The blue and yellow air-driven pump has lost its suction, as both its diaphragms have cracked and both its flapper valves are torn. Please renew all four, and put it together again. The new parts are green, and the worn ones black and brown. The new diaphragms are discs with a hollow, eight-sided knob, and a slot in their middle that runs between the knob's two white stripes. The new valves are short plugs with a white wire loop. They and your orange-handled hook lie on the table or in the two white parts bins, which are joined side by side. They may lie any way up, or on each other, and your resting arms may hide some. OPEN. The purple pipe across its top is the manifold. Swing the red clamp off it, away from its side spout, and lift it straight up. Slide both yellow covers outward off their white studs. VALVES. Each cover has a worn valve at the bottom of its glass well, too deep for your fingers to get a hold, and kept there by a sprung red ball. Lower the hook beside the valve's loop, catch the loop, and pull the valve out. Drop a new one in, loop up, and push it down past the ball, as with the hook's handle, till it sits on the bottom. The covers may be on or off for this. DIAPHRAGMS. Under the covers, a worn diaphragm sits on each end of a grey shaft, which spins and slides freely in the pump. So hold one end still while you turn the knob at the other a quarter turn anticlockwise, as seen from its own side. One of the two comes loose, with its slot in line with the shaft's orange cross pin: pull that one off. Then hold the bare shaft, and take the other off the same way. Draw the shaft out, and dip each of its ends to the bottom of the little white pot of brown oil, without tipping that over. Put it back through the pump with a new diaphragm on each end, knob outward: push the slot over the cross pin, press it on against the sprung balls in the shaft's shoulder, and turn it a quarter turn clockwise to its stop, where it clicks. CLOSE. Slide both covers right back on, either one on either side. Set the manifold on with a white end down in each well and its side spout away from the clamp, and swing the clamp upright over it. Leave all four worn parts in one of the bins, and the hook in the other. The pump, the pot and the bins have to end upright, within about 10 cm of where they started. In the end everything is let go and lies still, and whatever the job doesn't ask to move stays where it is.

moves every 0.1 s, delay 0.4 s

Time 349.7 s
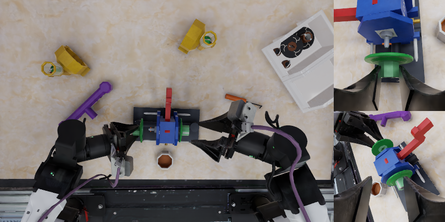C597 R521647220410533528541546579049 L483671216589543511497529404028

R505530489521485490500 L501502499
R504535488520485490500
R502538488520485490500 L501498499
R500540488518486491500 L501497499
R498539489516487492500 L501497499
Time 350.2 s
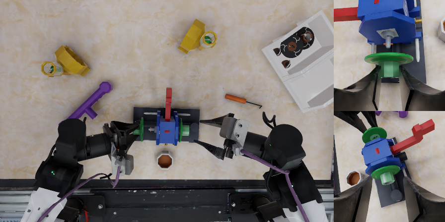C597 R523653219409534524531516594049 L483672216589544510498527404028

R496536491514488493500 L501497500
R495528492509491495500 L501497500
R496525493507493496500 L501498500
R496524493505494496500
R496526492504494496500
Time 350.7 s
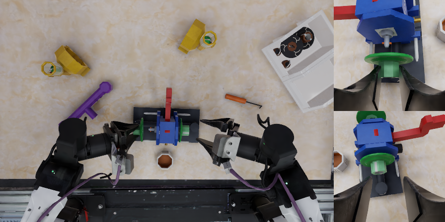C597 R524662218410538520518490598049 L483672216589544510497526404028

R496528491503494495500
R497528491503495495500
R497527490503495495500
R497525491502496496500
R498523492500497496500
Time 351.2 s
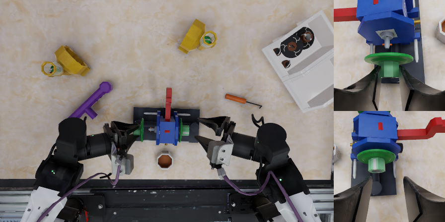C597 R524665218410538518510478597049 L483672215590544509497526404028

R499520492498498497500
R499519492496499497500
R499518491495499497500
R499518491495500497500
R499517491495500498500
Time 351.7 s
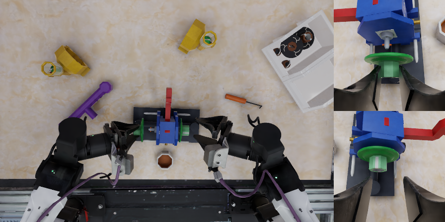C597 R523667218410539518506471595049 L483672215590544509497526404028

R500512494497500498500
R500504498
hold
R500498501
R499498501
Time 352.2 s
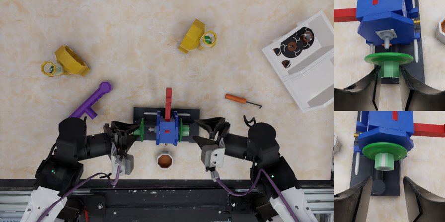C597 R523672215411542515504474596049 L483672215590544509497526404028

R500498501
R500498501
R500498501
R500498501
R500498501
R499498501
R499498501
R493498500504501501500
R488498500507501502500
R485498499509501502500
R491500499507502501500
R493499502504503501500
R494499503503503501500
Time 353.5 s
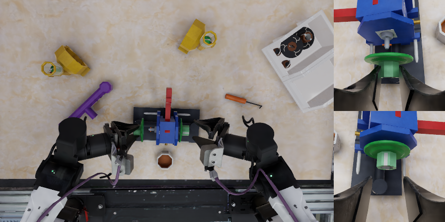C597 R521672215410541516504471596050 L483672215590544509497526404028

R493500501
R492502500
R492504500
R495505500498502499500
R497505500498502499500
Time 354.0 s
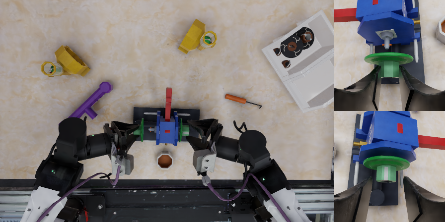C597 R517671215410539518504465593050 L483672215590544509497526404028

R500503501
R500502501
R500502501
R500502501
R500502501
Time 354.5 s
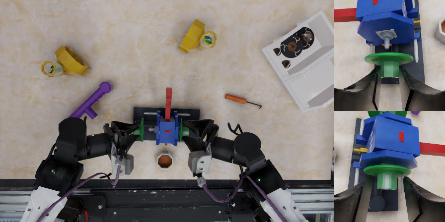C597 R515671215410539519504465593050 L483672215590543509497526404028

hold
hold
R500501500500500500460
R500501499500500500460
R500501499500500500461
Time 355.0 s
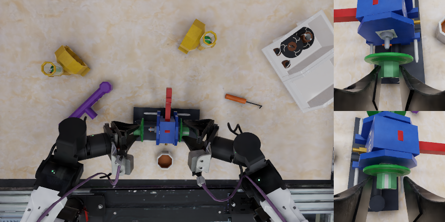C597 R515672215410540519505465594050 L483672216590543509497526404028

R500500500500500500473
R500500500500500500473
R500500500500500500472
R500500500
hold
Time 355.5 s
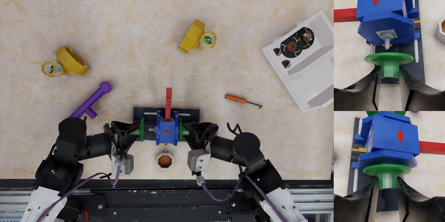C597 R515672215410540520505466594028 L483672216590543509497526404028

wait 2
L504499501504500499490
L507498501508501498490
L507499501508501498490
L507502498506501499490
L505502498505500500490
L504503498504499500490
L503505497502498501490
L502506497501498502490
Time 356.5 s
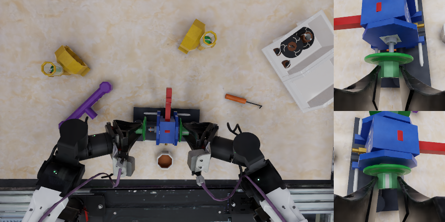C597 R515672215410540520505466594028 L485670217591540510496534406028

L502505498501497502490
L503504497
L504504496502498501490
L504503496
L504501495
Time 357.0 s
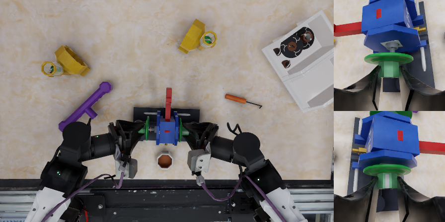C597 R515672215410540520505466594028 L487670217591540512495538407028

L504500495
L503500495
L503500495
L503500494
L503500495
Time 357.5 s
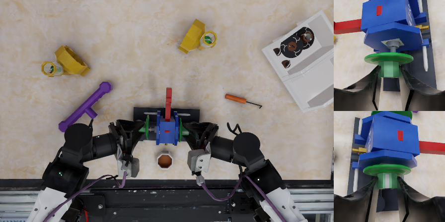C597 R515672215410540520505466594028 L487671218590541514497538408028

L503499495
L503500496
L503500496
L503500496
L503499496
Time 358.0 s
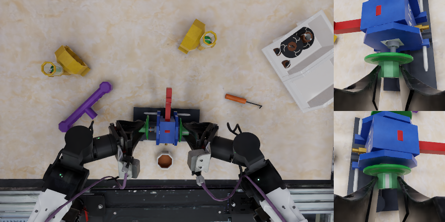C597 R515672215410540520505466594028 L487671217590541516498540408028

L503499496
L503500496
L503500496499503499490
L503500496499503499490
L503499496499503499490
L503500495
L503500494
L503500494
L503500493
L503501492
L502501492
L502501491
L502501490498502500490
L502501490498502500490
L502501490498502499490
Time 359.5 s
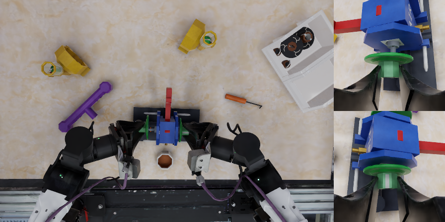C597 R515672215410540520505466594028 L487671217590541516498540408028

L502502491497502499490
L502502491497503499490
L502501492497503499490
L502501493497503499490
L502501493497502499490
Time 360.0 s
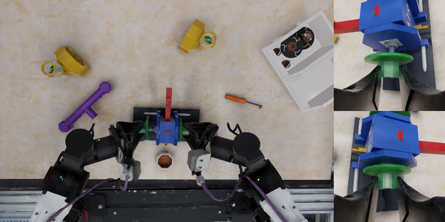C597 R515672215410540520505466594028 L487671216590541517498541409028

L502501493497502499490
L502501493497502499490
L502501493498502499490
L502500494498502499490
L502500494498502499490
L499500497
L499500497
L499500497
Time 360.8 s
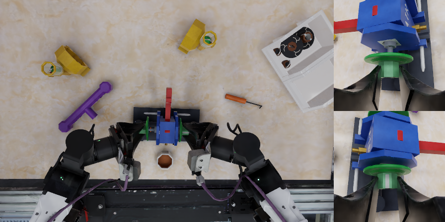C597 R515672215410540520505466594028 L488672215590541515497540408028

L499500497
L499500497
L499500497
L499500497
L500501498
L500501498
L499500498
L500501499
L501501499499501500490
L502501501500502499490
L503501502
L503501502497502499490
L504501502493502500490
L504501502489502500490
L505500502486502500490
L507500501493502500490
L508501501501501500490
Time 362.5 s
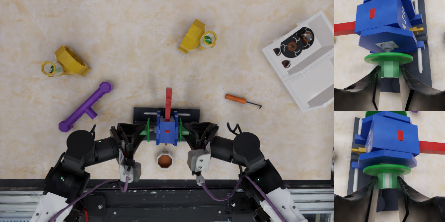C597 R515672215410540520505466594028 L488672215590541515498539408028

L507501501504501500490
L507501501504501500490
L507501501503501500490
L506501501
L506501501
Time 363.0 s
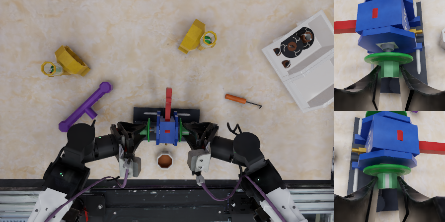C597 R515672215410540520505466594028 L488671216590542511498531405028

L506501501
L505501501
L504501501
L504501501
L504501501
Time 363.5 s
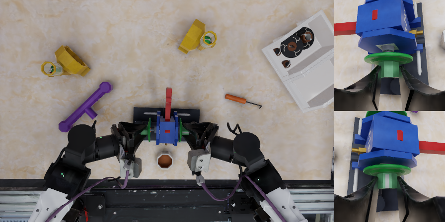C597 R515672215410540520505466594028 L489671215590541512497533406028

L503501501
L503501501
L503501501
L502501501
hold
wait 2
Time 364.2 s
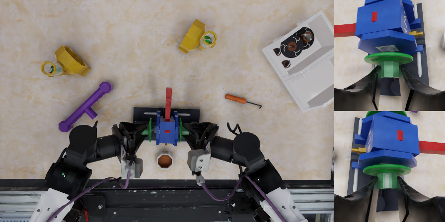C597 R515672215410540520505466594028 L489671215590541512497533406028

hold
L502501501
L504501500
L506501501501500500490
L507501500
L505501500
L503501500
L503501501
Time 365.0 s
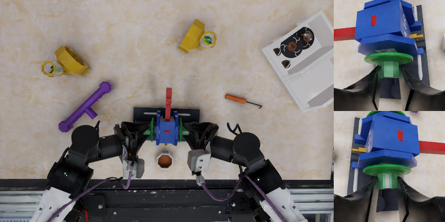C597 R515672215410540520505466594028 L491671215591541511496534406028

L503501501
R500500500492500501490 L503501500509500501490
R500500500484500501490 L503501500515500500490
R500500500476500501490 L502501501522499500490
R500500500470500501490 L502501501525499500490
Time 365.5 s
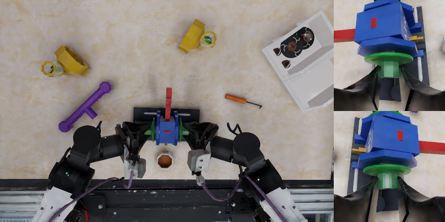C597 R515672215410540520505466594028 L491672215591541511497534406028

R500501500469500501490 L502501501527499501490
R500501500469500501490 L502501501527500501490
R500500500469501500490 L502501502527500501490
R499500499469501500490 L502501502527500500490
R499500499469501500490 L502501502527499500490
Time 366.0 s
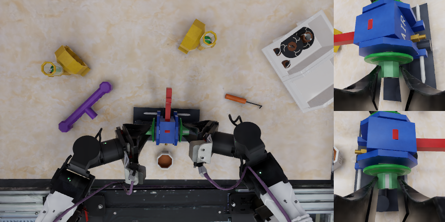C597 R515672216409541510505488599028 L491672215591536520498552415028

R500500499469500500490 L502500502528499500490
R500500499469500500490 L502500502521499501490
R499500499470500500490 L502499502514499501490
R499500499470500500490 L502499502507500501490
R499500499471500501490 L502500502505500501490
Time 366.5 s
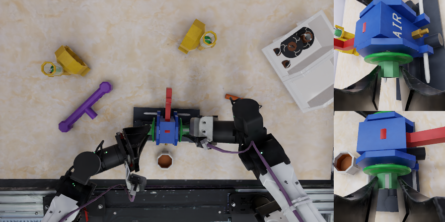C597 R515672216409541495505523597028 L491672215591528530499575434028

R499500499471499501490 L502500502504500501490
R499499499471499501490 L502500502503500501490
R499499499479499500490 L502500502503500501490
R499499499488500500490 L502500502503500501490
R499499499495500500490 L502500502503500502490
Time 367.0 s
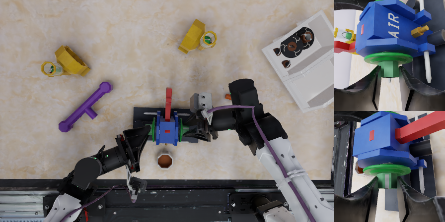C597 R515672216408535481505557582028 L491672215591525532498581441028

R499499499496500500490 L502500502504500502490
R499499499496500500490 L502500502504500502490
R499499499496500500490 L502500502504500502490
R499499499495500500490 L502500502504500502490
R499499499495500500490 L502500502504500502490
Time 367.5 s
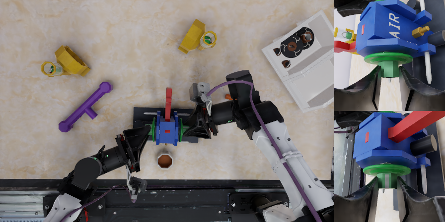C597 R515672216408531476504568573028 L492672215591525532499580440028

R499499499495500500490 L502500502504500502490
R499499499495500500490 L502500502504500502490
R499499499496500500490 L502500502504500502490
R499499499496500500490 L502500502504500502490
R499499499496500500490 L502500502504500502490
R499499499496500500490 L500500502503500502490
R499499499496500500490 L497500502503500502490
R499499499496500500490 L495500502
R499499499496500500490 L494500502502500502490
R499499499496500500490 L494500502
R499499499496501500490 L494500502
R500499499496501499490 L495501502
R500499499497501499490 L495501502
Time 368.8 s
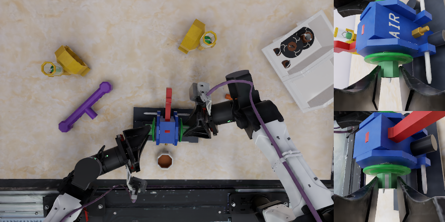C597 R515672216408531475503568573028 L491672215591525532499580440028

R500499499497501499490 L495501502
R500499499497501499490 L495501502
L495501502
L496501502
L496501502503500502490
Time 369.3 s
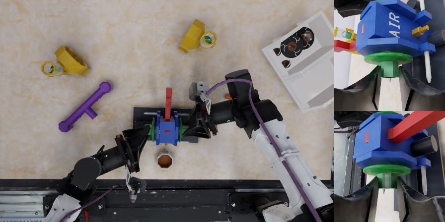C597 R515672216408531475503569572028 L491672215591525532499580440028

L496501502503500502490
L495501502503500502490
L496501502503500502490
L496500502503500502490
R500499500500500500523 L496500502503500502523
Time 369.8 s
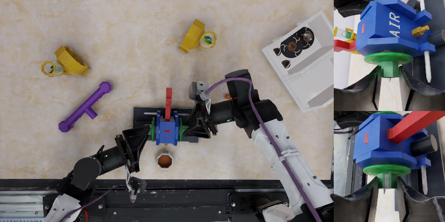C597 R515672216408531475504570571028 L491672215591525532499580439028

R500499500500500500523 L496501502503500502523
R500499500501500501521 L496501502503500502521
R500500501504498501500 L491499512505494502500
R500500501505498502500 L489498516504492502500
R500500501505498502500 L490498516503492502500
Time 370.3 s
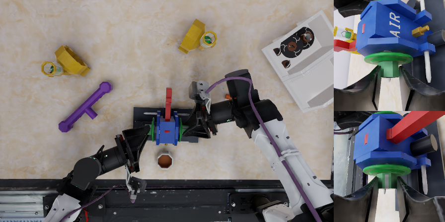C597 R515672216408531475506573569047 L492673212593525526496579438048

R500500500504498502500 L492498515503492501500
R500500499503499501500 L494498513502493501500
L495498511502494501500
R514494500 L483493510502495500500
R528489500 L470488508501496500500
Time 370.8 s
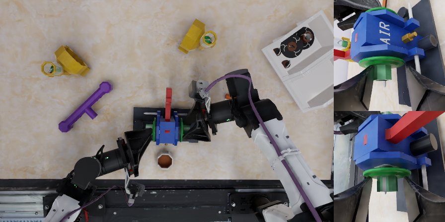C597 R515672216408531475505571570049 L492673212593526525494580440050

R536486501 L466485505
R535482511503504498512 L469482499496500499512
R529481517505506496512 L476484496489502498512
R523479522508507495509 L477482499485501498509
R520478531512508493500 L477475505483498496500
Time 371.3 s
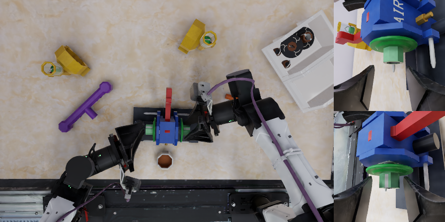C597 R519670217408531475503568573049 L483668219589524538501583444050

R520477537515510492500 L477474506481497495500
R520479538515511491500 L479481504480497495500
R520481541516513490500 L477487504477495494500
R521483545518514490500 L475490505476494493500
R520485542516513491500 L479492503478495492500
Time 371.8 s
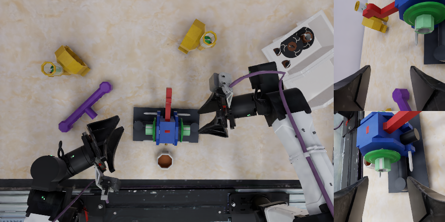C597 R526665226408536484510561579061 L470658223586525544508579439061

R522484546518514491500 L477494504478494492500
R523483549519515491500 L476496505477494491500
R521483544517514492500 L480497504479495491500
R522481547519515492500 L478495506480494491500
R523479550520515492500 L477496505479494490500
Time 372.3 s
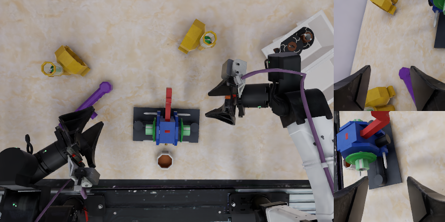C597 R532662239411546500524546586061 L458652229581530550520566428061

R521479546519514492500 L480496505482495491500
R522479550520515492500 L477495507481493490500
R521481554521516492500 L478496506481493489500
R520483550519515493500 L481495505482494490500
R514487543516513495500 L477493508482492489500
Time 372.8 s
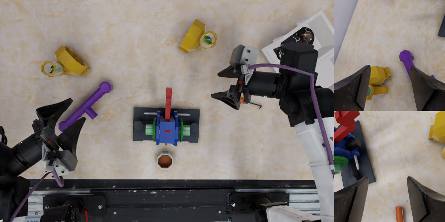C597 R537661252416552518537528589061 L444650235575537556535550421061

R509493536512511497500 L476493508480492489500
R506497528508509498500 L480494506483493490500
R503502526506508498500 L477496509481492490500
R500507525504508498500 L476500508480490489500
R499505522504507499500 L480500507482492490500
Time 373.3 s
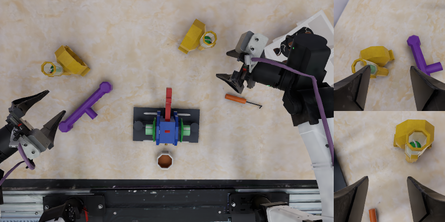C597 R540658264423553535546509588061 L433649239569542558548533419061

R496504522504506499500 L478507512481489491500
R495501522505506499500 L481513513481489491500
R497500522505506499500 L485513514483490492500
R499498518504506500500 L493517512487493494500
R501495515504506500500 L503518508491496495500
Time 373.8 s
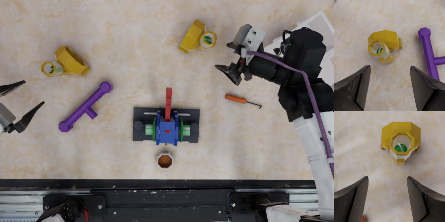C597 R539662269425553539549506587061 L422648245565548559560515422061

R503493513504506500500 L508517508495498496500
R503493512504505500500 L509516509497499497500
R502494511503505501500 L511518508497500497500
R502494510503504501500 L511517507498500497500
R502495508502504501500 L509515506498500497500
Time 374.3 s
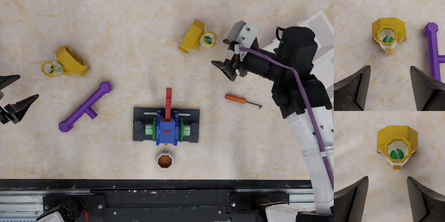C597 R538664272426553541551503586061 L417653249561553559568503427061

R502496506501503500500 L509514505498500497500
R502498503 L509513506498501497500
R501499501 L510514506498501497500
L509512504498501497500
L508510502498501497500
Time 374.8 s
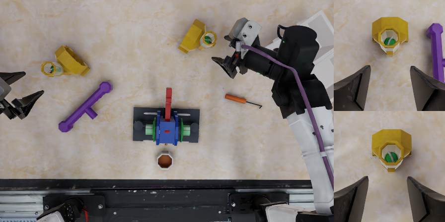C597 R538663274427552545553502584061 L418657251561553559569502428061

L508507501498501497500
L508506501498501497500
L508506500498502497500
L508506500498502496500
L507506499498502497500
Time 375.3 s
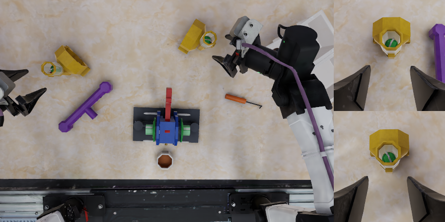C597 R538663274428552546555502584061 L419659253560553559569502428061

L506503499499501497500
L504500499
L503497500
L502496501
L502496500
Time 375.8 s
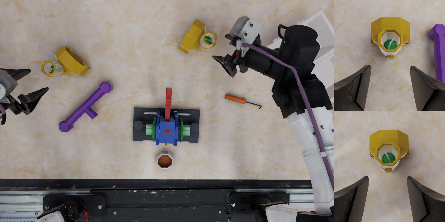C597 R538662274428552546555502584061 L420661253561554558569500428061

L501497500
L501497500
L500498500
hold
hold
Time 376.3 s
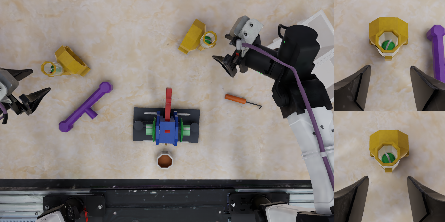C597 R538662274428552546555502584061 L421661253562553558569499427061

hold
R490504507502499500500 L507505509
R482508512 L513510516502500501500
R481509513503499501500 L513511517
R481514514 L512517517
R486516514 L507517517500497502500
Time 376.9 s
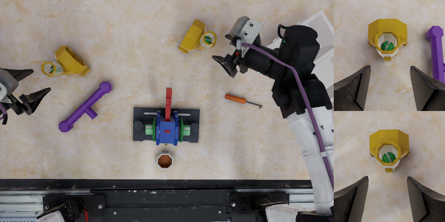C597 R538662274428552546554502584061 L421661253563552558568499427061

R488514515 L505516517500496503500
R491510514501503500500 L503514513499496503500
R492509511 L501513512499496503500
R493508511 L499513511499496503500
R493508511 L499514510498496503500
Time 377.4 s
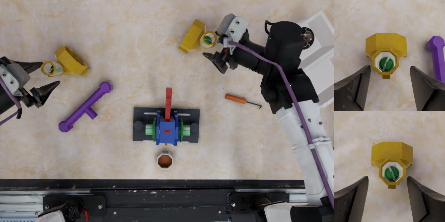C597 R531665278426551545552500586061 L428664258565549557566500425061

R493510511 L500515509498497503500
R493511509 L500515509498496503500
R493511510 L500514509498496504500
R495509509 L499512508498496504500
R497507508 L497511506498497504500
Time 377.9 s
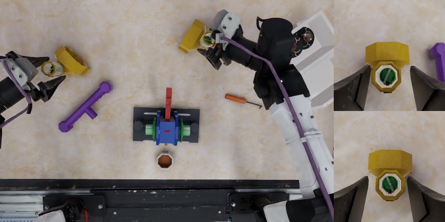C597 R528667280426550545552499585061 L431665261565549558566500425061

R499506506 L495510504499496503500
R500505506 L493509504499496503500
R499505504 L493508504499496503500
R499503503 L494507504499497503500
L494507503499497503500
